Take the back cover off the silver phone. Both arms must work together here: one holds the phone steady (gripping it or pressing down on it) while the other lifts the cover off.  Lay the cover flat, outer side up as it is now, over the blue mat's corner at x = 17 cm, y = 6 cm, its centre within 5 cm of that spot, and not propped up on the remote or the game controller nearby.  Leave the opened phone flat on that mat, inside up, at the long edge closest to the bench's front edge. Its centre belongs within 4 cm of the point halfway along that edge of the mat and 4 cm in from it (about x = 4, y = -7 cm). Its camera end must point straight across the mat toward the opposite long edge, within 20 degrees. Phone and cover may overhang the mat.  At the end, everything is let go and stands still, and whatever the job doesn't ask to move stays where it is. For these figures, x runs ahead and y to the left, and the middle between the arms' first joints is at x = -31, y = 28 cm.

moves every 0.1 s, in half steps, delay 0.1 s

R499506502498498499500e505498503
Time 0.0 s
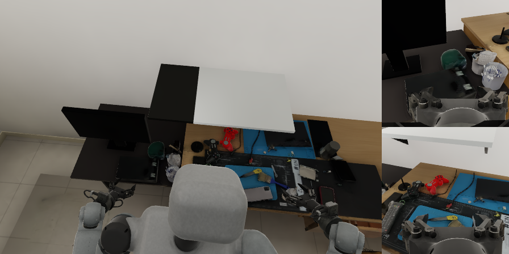C557 R620757339476560577596502528090e600722197 L423797357528559576594498466089e411751215

R492520508494490493500e522494513
R481540515489480486500e544486529
R472562521481472482500e566478544
R463580525476462477500e583472565
R457592525473454472500e596468582
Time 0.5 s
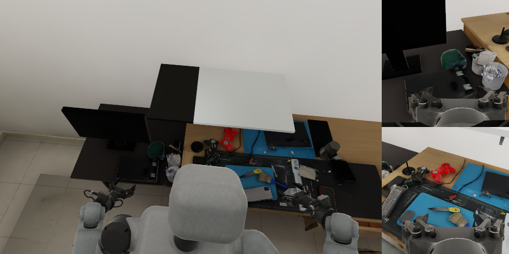C557 R617766342474570566591495542090e608719204 L423797357528559576594498466089e411751215

R456602523470448468500e598466602
R457608518467442465500e598466619
R460610514466438463500e591468633
R463608511468436462500e579470644
R471602507470436462500e564474647
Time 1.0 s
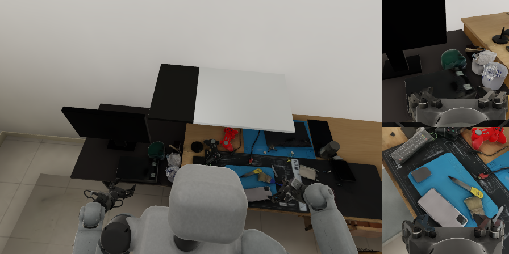C557 R609792346477592532558487580090e630711230 L423797357528559576594498466089e411751215

R477594507472436461500e550480651
R482582510477440462500e535486646
R485570514480444466500e522490637
R486558511482450469500e510496621
R489546513486458475500e503500600
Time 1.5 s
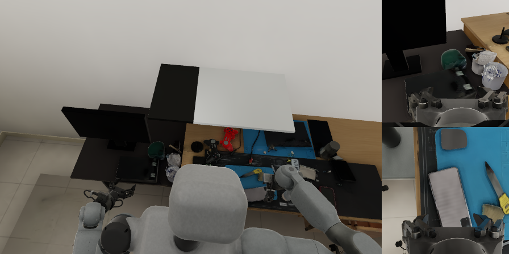C557 R607812349502600506507494600090e640707262 L423797357528559576594498466089e411751215

R491530512490468482500e500498576
R493514516496482491500e497498548
R496506507499492496500e499500521
hold
hold
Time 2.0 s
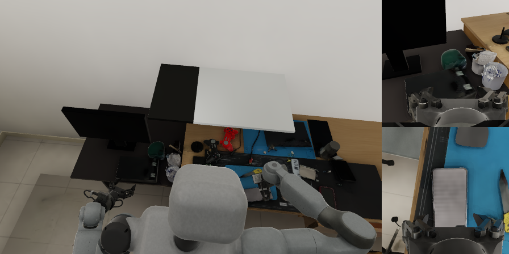C557 R606818351512599501488500599090e640707276 L423797357528559576594498466089e411751215

hold
hold
R500504500 L500500500500500500460
R498508500 L500500500500500500460
R497512497 L500500500500500500460
R499512496 L500500500500500500460e475476498
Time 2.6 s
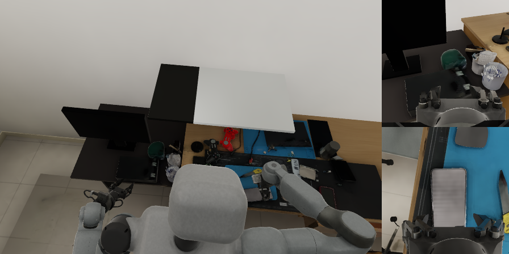C557 R605819351512599502487500599090e640707277 L423797357528559576594498466054e411750215

R501512496 L500500500500500500460e469470499
R501512498 L501504496498502500465
R501512498 L502500500500500500481
R500512498
R500512498 Le467468502
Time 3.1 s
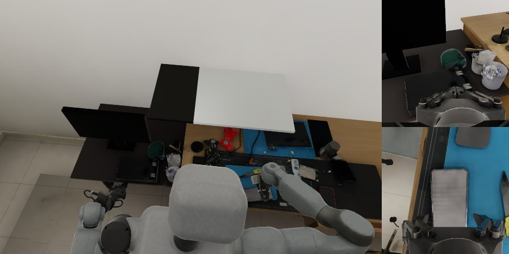C557 R605821351512599502487500599090e640707278 L423797357528559576594499466000e408747214

R501512496 Le461462501
R501512498 L501504496
R501512498
R501512498
R501514496 Le468466503
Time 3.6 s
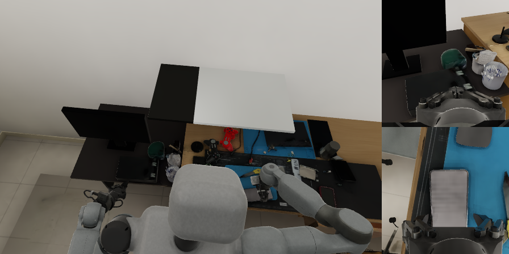C557 R605823351512599502487500599090e640708279 L423797357528559576594499466000e404743215

R501514498 Le462462505
R501512498 L501504498
R501510498 L500500500
R501510498
R503512497 Le469468507
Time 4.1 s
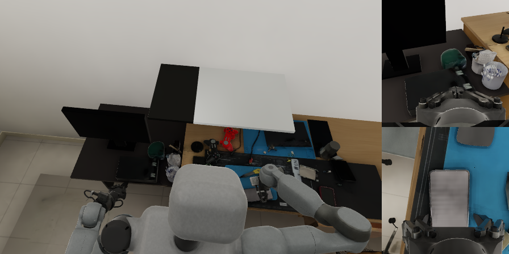C557 R605826351512599502487500599090e640708280 L423797357528559576594499466000e400739215

R503512497 Le465462508
R501510496
R501510496
R501512498
R501512498 Le473470508
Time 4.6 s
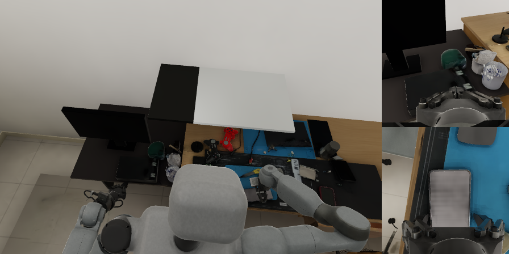C557 R605828351512599502487500599090e640708281 L423797357528559576594499466000e397736216

R500500500
R500500500 L500500500
L499498504
L501496504
hold
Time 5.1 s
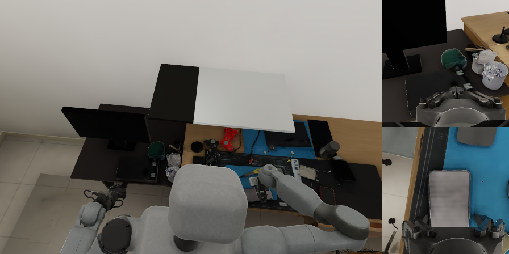C557 R604828351512599502487500599090e640708282 L423797357528559576594499466000e394733216

Le507506496
Le507506496
L501496504
R500494498500500500493
R501490496500500500493
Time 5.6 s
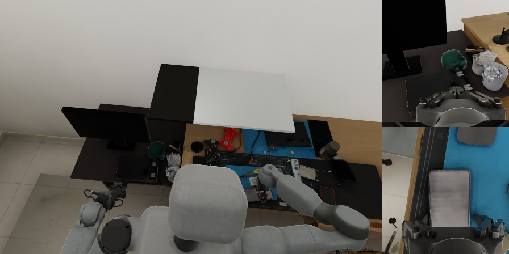C557 R605828351512599501487500599089e640708282 L423797357528559576594499466000e395734216

R500492498500500500476
R500494502502500500480
R499496502502500500487
R500498502502500501489
R501498504500500502489
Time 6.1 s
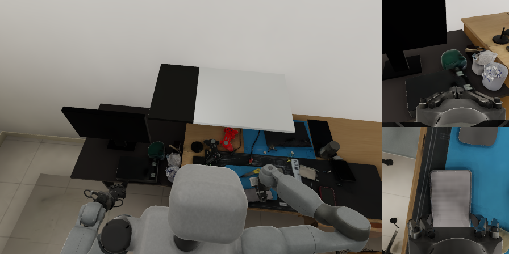C557 R605827350513599501487500599076e640708281 L423797357528559576594499466000e395734216

R500498502500500500489
R501486504
R499476502502496500490
R497468505502480500490
R499466502500468502490
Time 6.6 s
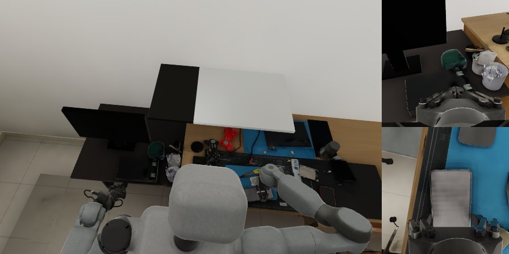C557 R605824351513599502483500599076e640708279 L423797357528559576594499466000e395734216

R495474503500464502490
R495484503502464500490
R488494503500462500490
R488500501500462500490
R486502501500462500490
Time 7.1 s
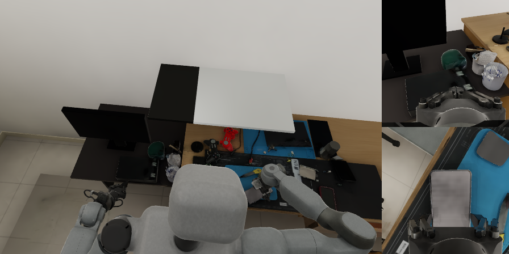C557 R603820352511599506451500587076e640707276 L423797357528559576594499466000e395734216

R482502500498460500490
R482500502498460500490
R479500505500462500490
R479500505500462500490
R478502503500460500490
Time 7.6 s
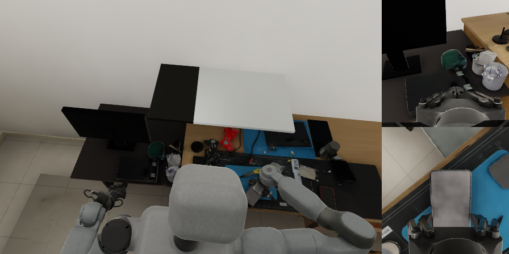C557 R599820353509599510424500565076e640707276 L423797357528559576594499466000e395734216

R482502502500460502490
R482502500499460502490
R488502501498462500490
R490502502500462500490
R494510501500462500490
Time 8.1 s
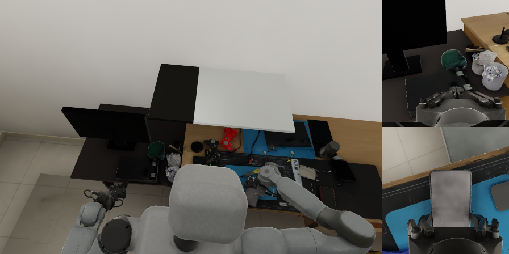C557 R594820353504599512405500533076e640707277 L423797357528559576594499466000e395734216

R498518499500464500490
R501526494498476499490
R500528492498488499490
R499520494
R501516494
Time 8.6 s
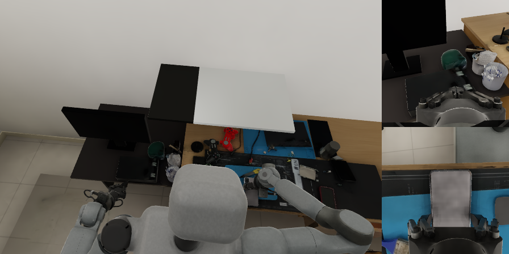C557 R593824354502599514401501511076e640707278 L423797357528559576594499466000e395734216

R501516496
R501514494
R501512494
R501510496
R501508496498500500514
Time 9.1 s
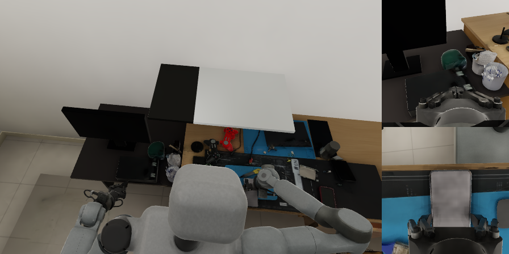C557 R593826354502599514401501510076e640707279 L423797357528559576594499466000e395734216

R499506496498500500510e499492506
R499504496498500500508e499492506
hold
hold
R501502496
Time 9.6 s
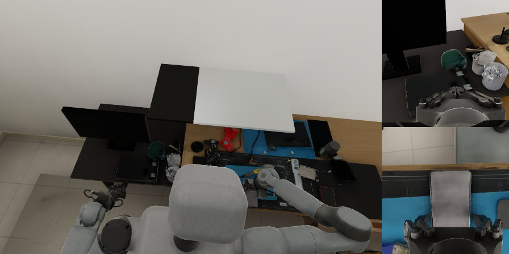C557 R593827354502599513401501510086e640707280 L423797357528559576594499466000e395734216

R501502496
R501498498
R501494498
R502490500
R500488500
R498492500
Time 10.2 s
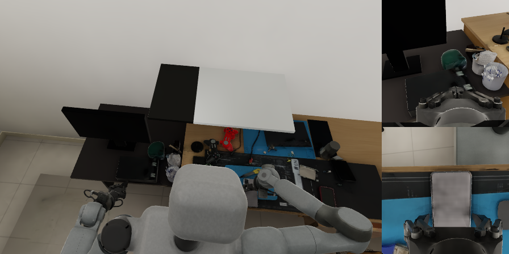C557 R594826353502599512401501510086e640707280 L423797357528559576594499466000e395734216

R499496502
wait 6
L502502501501500498500e504504499
L507508504501498496500e506512501
L514516509500498492500e508524506
L526522514501498485500e509538512
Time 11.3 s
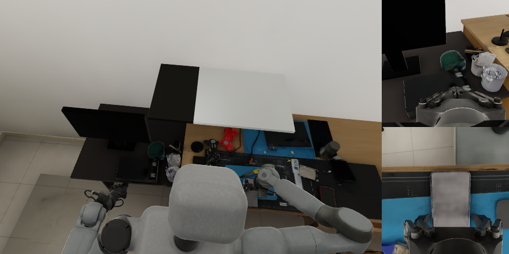C557 R593825353502599513401501510086e640706279 L424797358529558576594497467000e396736217

L538530520500498482500e512550518
L552536527499498478500e516562525
L569538533500500473500e520570532
L587538539501502469500e524578540
L607536544500506467500e527584551
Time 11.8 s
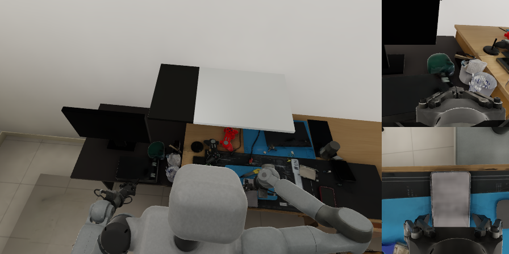C557 R593825353502599513401501510086e640706279 L438805364539551577592479467000e400751223

L629530550500510467500e529586563
L650524551500514467500e530588575
L672514550500518467500e535586586
L690502547502524467500e536582598
L703488540503528470500e538576610
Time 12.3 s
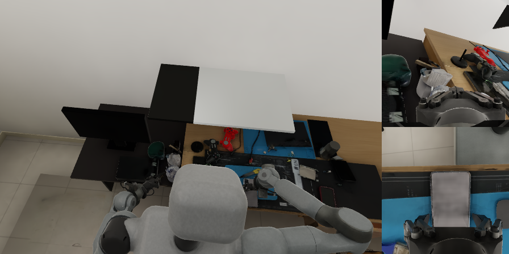C557 R593825353502599513401501510086e640706279 L475811377561536571578455456000e408772241

L713478530504532474500e541568622
L720466516505538478500e541556630
L718462500507542484500e541544640
L712460485510544489500e542530644
L704464466512544497500e543516646
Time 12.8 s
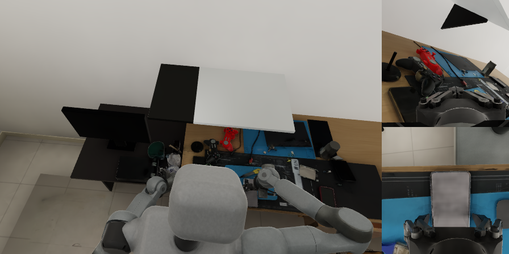C557 R593825353502599513401501510086e640706279 L530803382586519548550445433000e418786273

L686472454513544503500e543502648
L666486444516546508500e541488647
L642502442520544514500e540474643
L617518446521540520500e538462635
L591532452522536524500e536452627
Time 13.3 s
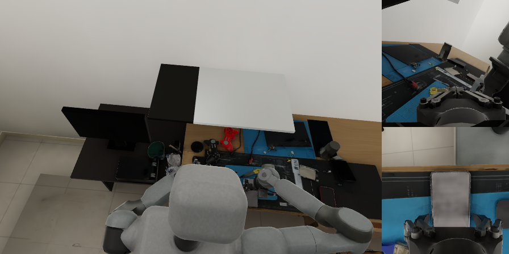C557 R593825353502599513401501510086e640706279 L573797369597519514522459412000e429785309

L567544463522534525500e534444617
L546556477523530527500e531438606
L525560494525524529500e528436594
L510560506525520527500e523436581
L498558517522516525500e521436571
